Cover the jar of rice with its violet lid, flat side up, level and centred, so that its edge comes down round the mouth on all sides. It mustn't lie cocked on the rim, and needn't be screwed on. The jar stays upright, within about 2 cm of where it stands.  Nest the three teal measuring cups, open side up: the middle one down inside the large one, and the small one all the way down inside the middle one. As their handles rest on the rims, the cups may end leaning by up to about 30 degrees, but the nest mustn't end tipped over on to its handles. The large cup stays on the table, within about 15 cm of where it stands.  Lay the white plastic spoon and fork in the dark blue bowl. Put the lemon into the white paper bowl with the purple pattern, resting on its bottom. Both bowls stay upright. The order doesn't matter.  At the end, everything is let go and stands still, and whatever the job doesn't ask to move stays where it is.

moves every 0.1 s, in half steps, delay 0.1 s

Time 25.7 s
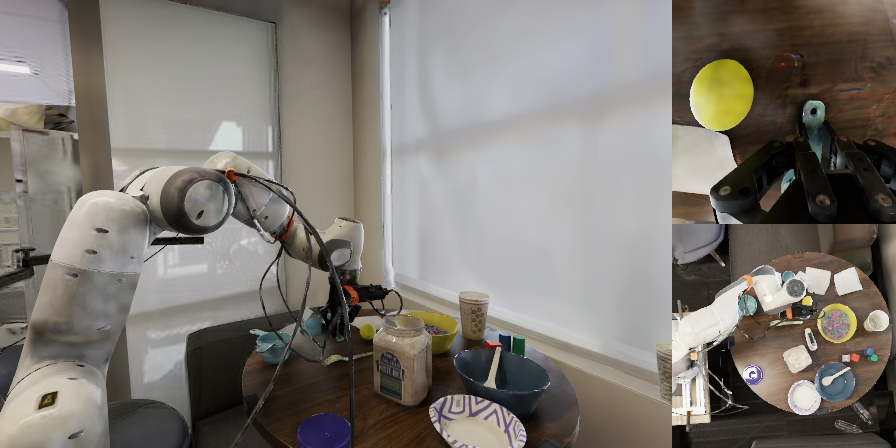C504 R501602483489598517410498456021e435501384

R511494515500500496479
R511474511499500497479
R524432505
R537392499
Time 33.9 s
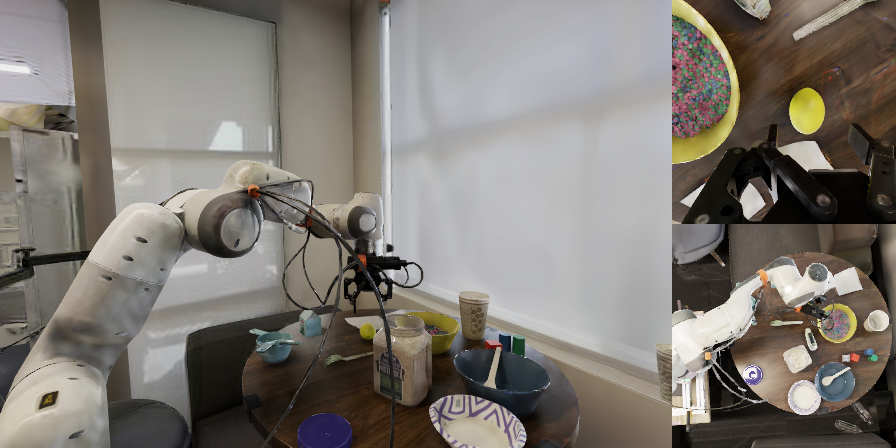C504 R524587481500600500400500506074e445510392

hold
hold
hold
hold
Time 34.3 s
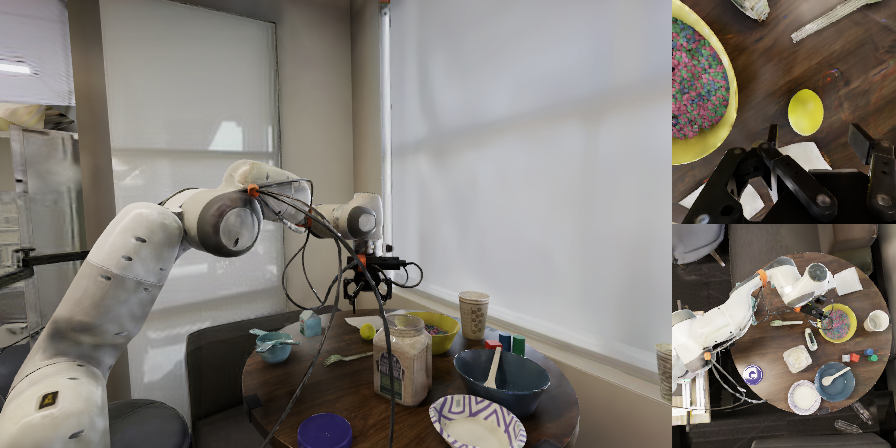C504 R524587481499600499400499506074e445510392

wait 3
R504508501
R501516503501498498500
R501536503501496498500
R502550505503494499500
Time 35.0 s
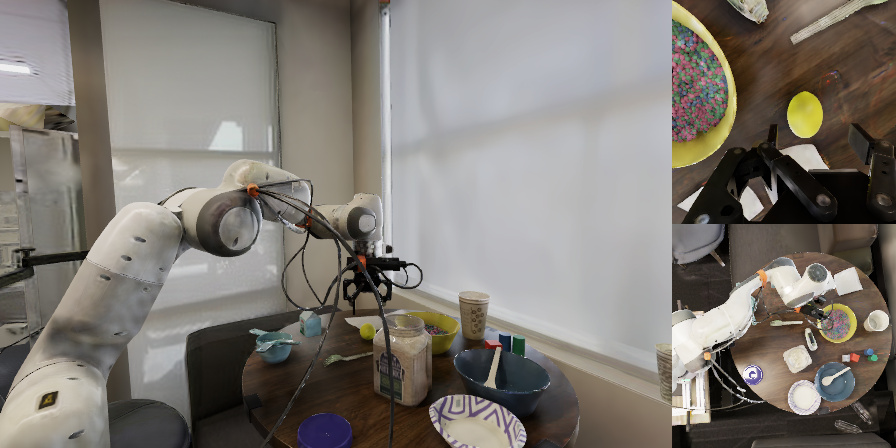C504 R523588481499600499400499505074e445510392

R503560503501494498500
R505562504
R506562507
R508560507
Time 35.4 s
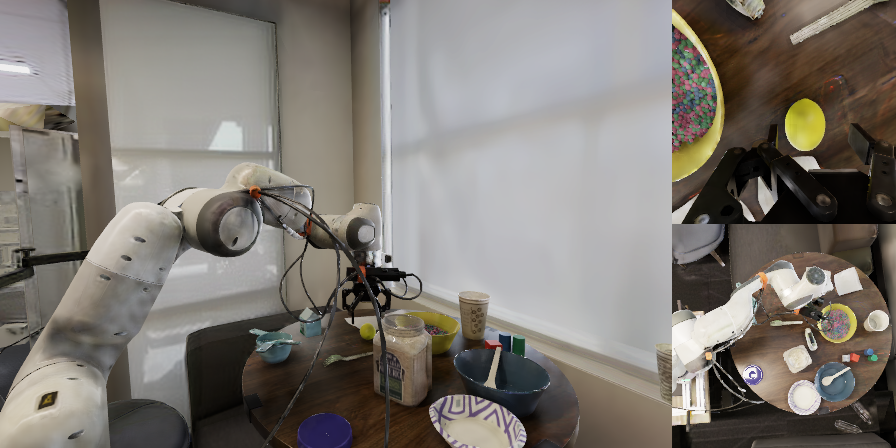C504 R522595480499600499400499503074e445510392

R512550509
R514540509
R515528510501498496460
R515518510501498496460
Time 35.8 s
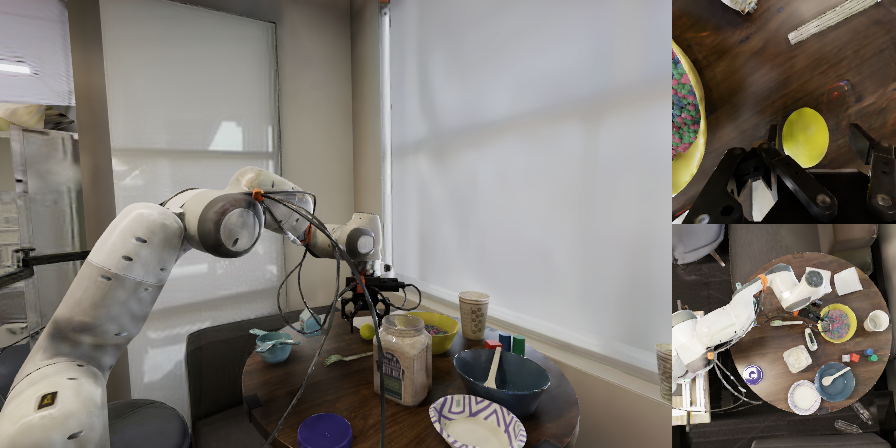C504 R521601480498600499400498503072e445510392

R515512510501498496460
R515510510501498496460
R515510512501498496460
R514512509501498498460
